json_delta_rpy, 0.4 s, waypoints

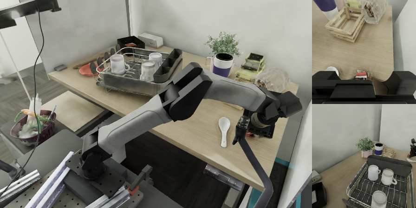R 456 -360 223, 67 14 -73, 20 -98 -1, 56. Camera -204 -362 784, 66 44 -61, 56 -83 1

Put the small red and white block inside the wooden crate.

{"arm": {"position": {"x": 1.7, "y": 6.0, "z": 3.3}, "rotation": {"roll": 0.7, "pitch": -0.4, "yaw": 1.2}, "grip": 0.63}}
